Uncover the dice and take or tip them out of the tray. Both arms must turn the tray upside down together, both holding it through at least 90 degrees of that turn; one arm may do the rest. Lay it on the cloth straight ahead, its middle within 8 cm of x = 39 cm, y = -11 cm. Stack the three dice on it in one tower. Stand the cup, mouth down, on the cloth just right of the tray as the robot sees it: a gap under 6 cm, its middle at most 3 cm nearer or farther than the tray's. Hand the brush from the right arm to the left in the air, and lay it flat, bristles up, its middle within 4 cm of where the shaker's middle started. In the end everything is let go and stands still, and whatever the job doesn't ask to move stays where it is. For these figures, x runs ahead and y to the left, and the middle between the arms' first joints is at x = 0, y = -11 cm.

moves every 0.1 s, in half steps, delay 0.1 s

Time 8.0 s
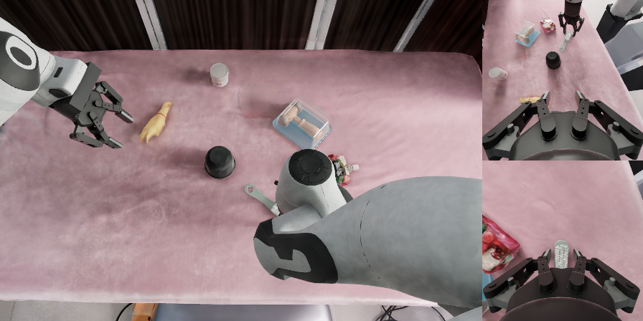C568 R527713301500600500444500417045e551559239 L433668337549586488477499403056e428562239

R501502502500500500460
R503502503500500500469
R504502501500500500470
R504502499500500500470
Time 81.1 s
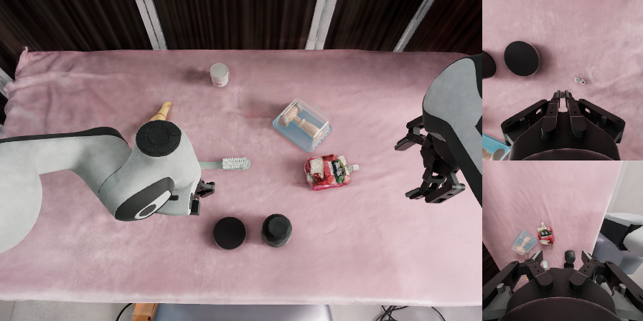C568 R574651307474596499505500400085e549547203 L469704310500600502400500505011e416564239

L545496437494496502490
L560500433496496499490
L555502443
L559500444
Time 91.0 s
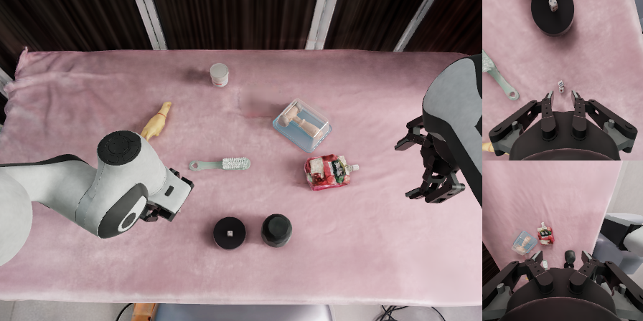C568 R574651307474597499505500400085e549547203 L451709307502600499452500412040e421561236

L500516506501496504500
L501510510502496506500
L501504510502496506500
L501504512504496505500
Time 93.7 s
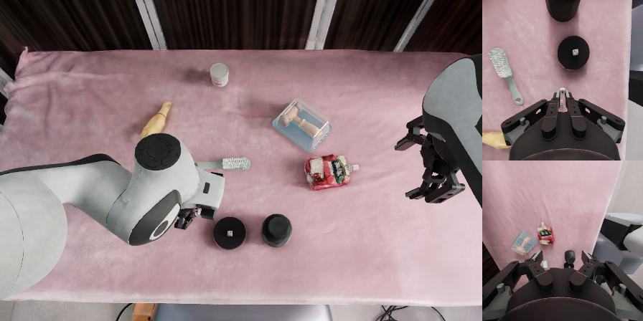C568 R574651307474597499505500400085e549547203 L470702301501600498484499401011e430557231

L551488454502480501490
L547486460504482501490
L540486466504486501490
L531486470506490500490
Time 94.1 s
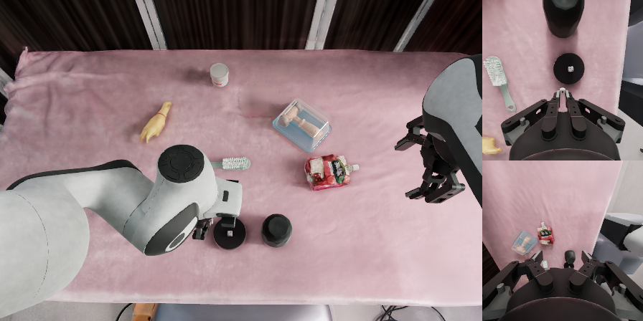C568 R574651307474597499505500400085e549547203 L477703296500600497492497400011e434557231

L524486475506492500490
L517488479506494500490
L514488482506496500490
L512488482506498500490
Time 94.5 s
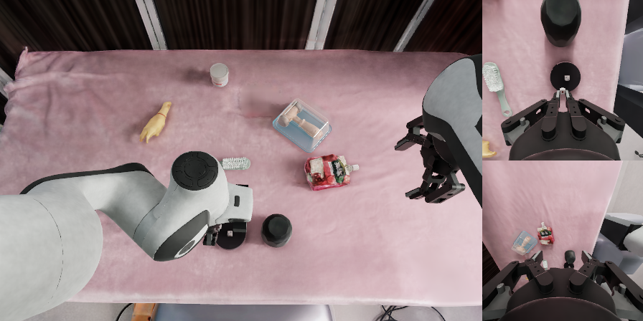C568 R574651307474597499505500400085e549547203 L482703293500600497496497400011e436557231

L512488484506498500490
L514490484506498500490
L508490485506500500490
L503490489506500500490
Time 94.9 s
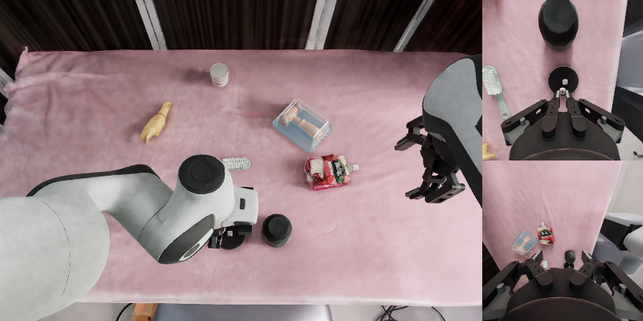C568 R574651307474597499505500400085e549547203 L485704292500600497496497400011e437557231

L498490492506500500490
L494490493506498500490
L494490493506498500490
L494488493506500500490
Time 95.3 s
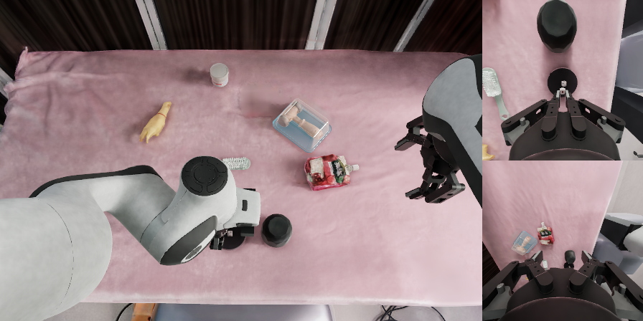C568 R574651307474597499505500400085e549547203 L486704291500600497496497400011e437557231

L496488495508500500490
L495488497506500500490
L495490497
L498494499
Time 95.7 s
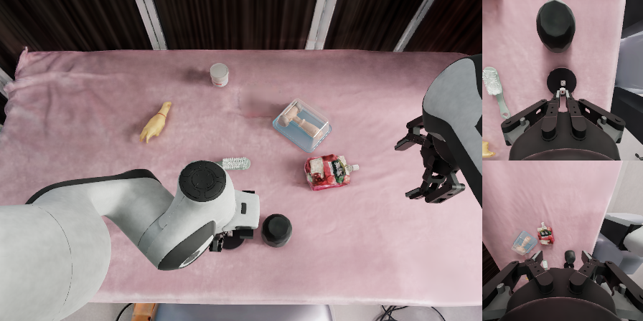C568 R574651307474597499505500400085e549547203 L485703290500600499496499400011e438556229

hold
hold
L502504501
L502504501
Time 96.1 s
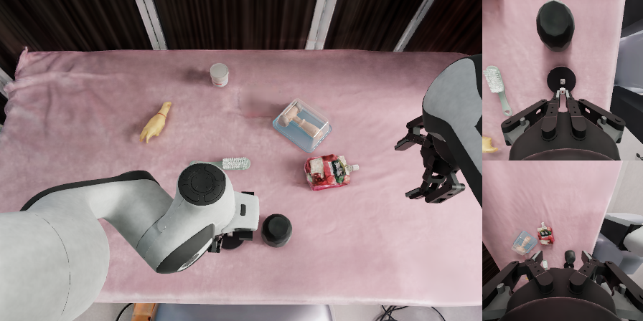C568 R574651307474597499505500400085e549547203 L485702290499600500496500400011e438555227

L502504501
L502504501
L504504501
L504504501
L504504501
L510508499
L516510499
L516510499
L519510501
L518510505
L516510506
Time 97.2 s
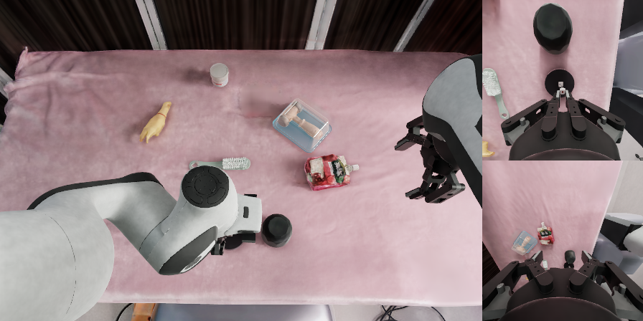C568 R574651307474597499505500400085e549547203 L487703289500600499497499400011e439556228

L513512509
L510516507
L507514509
L505510509
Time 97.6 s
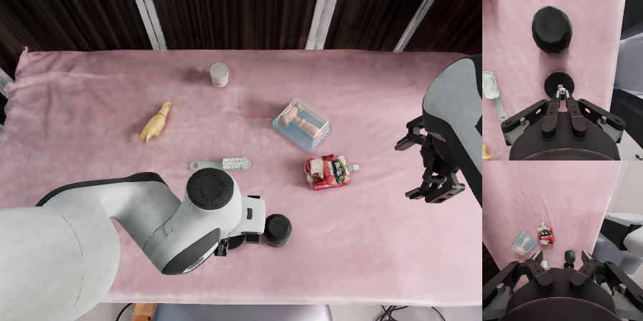C568 R574651307474597499505500400085e549547203 L488704289500600500497499400011e439556230

L505506509
L505502509
L505502509
L505502509
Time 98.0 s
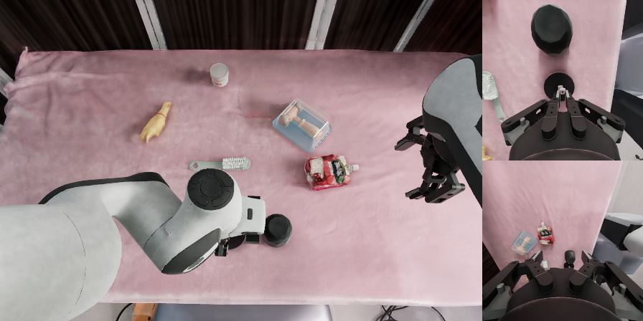C568 R574651307474597499505500400085e549547203 L488705289500600499497499400011e439557231

L502502508
L502502506
hold
hold
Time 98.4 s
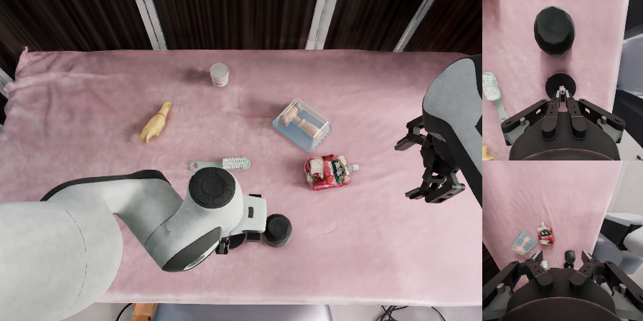C568 R574651307474597499505500400085e549547203 L489705290500600500496500400011e439557231

hold
hold
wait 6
L499502496500500500529
L499502496500500500529
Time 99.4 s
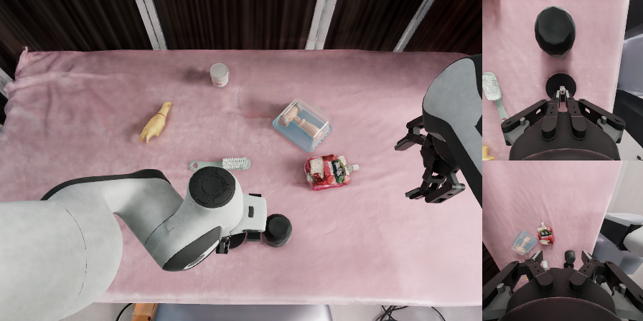C568 R574651307474597499505500400085e549547203 L489705290500600500496500400011e439557232

L499502498500500500528
L500498500500500500520
L499492504502500499512
L500490506
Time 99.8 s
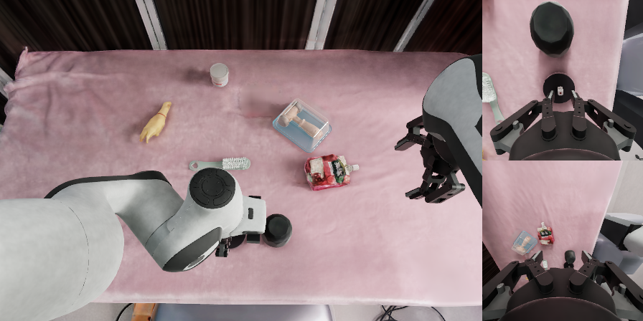C568 R574651307474597499505500400085e549547203 L489707289500600499496499400038e439558233

L500490506
L499490504
L499492502
L498492501
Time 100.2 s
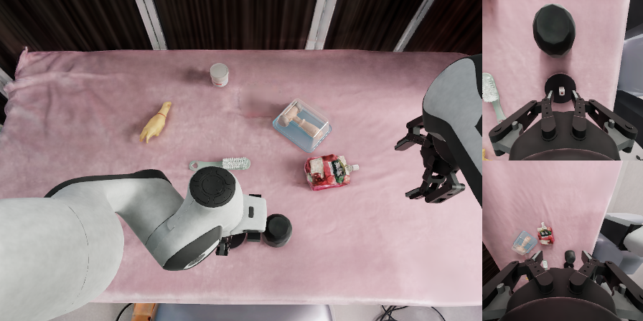C568 R574651307474597499505500400085e549547203 L489706290500600499497499400040e439558233

L498494499
L497496497
L498498494
L498484494
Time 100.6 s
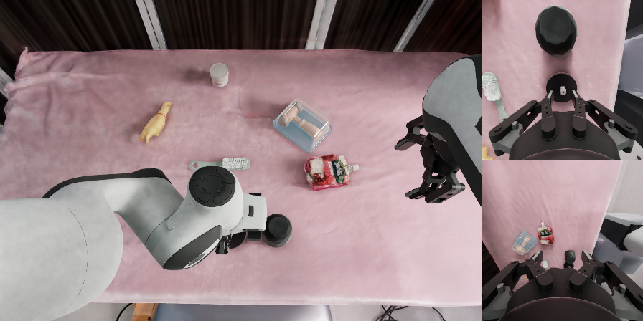C568 R574651307474596499505500400085e549547203 L489705290500600500497500400040e439558232

L498468492
L491456496
L479448500
L448466513499500502500
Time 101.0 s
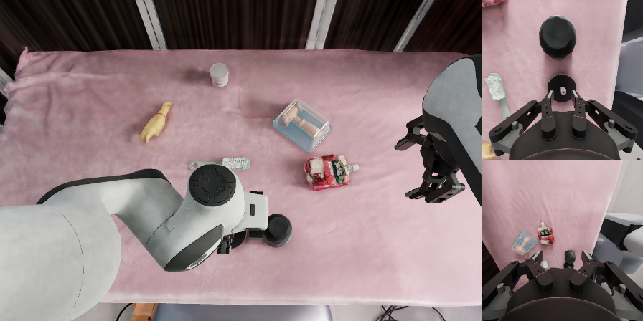C568 R574651307474597499505500400085e549547203 L490702291501600501498501400040e439556229

L423486522497498503500
L422502520
L417514523494498502500
L416520526494498500500
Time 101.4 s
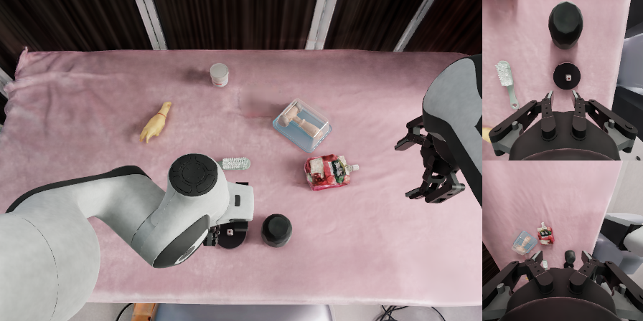C568 R574651307474597499505500400085e549547203 L481698295500600502499502400040e437554225

L417522530496498499500
L419524531495498497500
L430526530
L442526529497500497500
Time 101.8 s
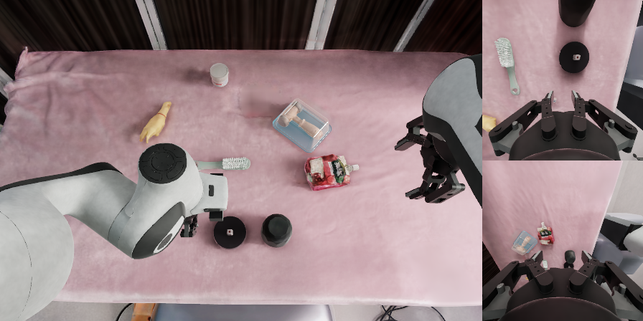C568 R574651307474596499505500400085e549547203 L468699299498600501502501400040e434554226

L456524527
L468524528497500497500
L482520524
L486520523
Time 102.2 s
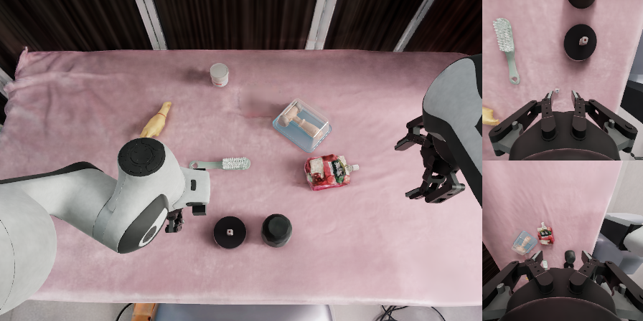C568 R574651307474596499505500400085e549547203 L460701301498600501505501400040e432555227

L485520521499504496500
L483520519499504496500
L481520520
L481520522
